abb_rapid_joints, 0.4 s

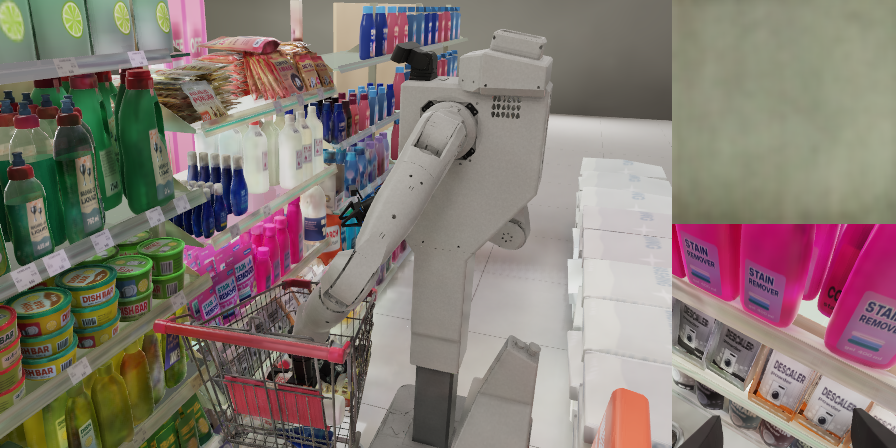R joints 28 -5 -11 127 16 -29 41, 430 -222 -432, 79 38 -49, 49 -86 12, 51. L joints 20 54 -75 -82 109 31 -49, 310 382 -787, -10 18 -98, 14 -97 -19, 82. Camera -331 1674 301, 36 -87 -34, -92 -38 0
T_ROB_R: MoveAbsJ [27.9,-5.1,-10.7,127.0,15.6,-28.9,41.4], vmax, fine, tool0;
T_ROB_R: g_MoveTo 51.2;
T_ROB_L: MoveAbsJ [20.1,54.4,-75.2,-82.4,109.5,30.8,-48.6], vmax, fine, tool0;
T_ROB_L: g_MoveTo 82.3;

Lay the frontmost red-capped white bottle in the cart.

T_ROB_R: g_MoveTo 52.3;
T_ROB_L: MoveAbsJ [20.2,54.3,-75.3,-82.2,110.0,31.2,-48.5], vmax, fine, tool0;
T_ROB_L: g_MoveTo 41.8;
